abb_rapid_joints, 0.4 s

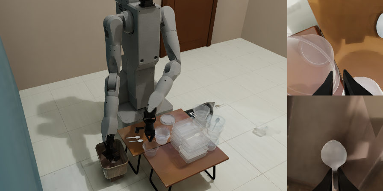R joints -9 -7 -31 35 56 -28 37, 371 -454 -173, 2 1 -100, 26 -97 0, 8. L joints 37 -4 -72 -50 -43 31 58, 535 -205 69, 17 -6 -98, -91 37 -18, 15. Torso joints -565. Base. Camera 1663 -849 1338, -73 38 -56, 47 88 0
T_ROB_R: MoveAbsJ [-9.3,-6.6,-31.1,34.8,55.7,-28.2,37.2], vmax, fine, tool0;
T_ROB_R: g_MoveTo 8.4;
T_ROB_L: MoveAbsJ [37.3,-4.4,-71.7,-49.5,-43.5,31.0,57.6], vmax, fine, tool0;
T_ROB_L: g_MoveTo 15.1;
Set_torso [-565.4];
Set_base [0.0,0.0,0.0];

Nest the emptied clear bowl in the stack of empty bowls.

T_ROB_R: MoveAbsJ [-11.2,-7.4,-31.5,31.8,55.3,-27.6,36.5], vmax, fine, tool0;
T_ROB_R: g_MoveTo 25.3;
T_ROB_L: MoveAbsJ [37.8,-3.6,-71.7,-53.7,-43.4,32.2,59.9], vmax, fine, tool0;
T_ROB_L: g_MoveTo 4.0;
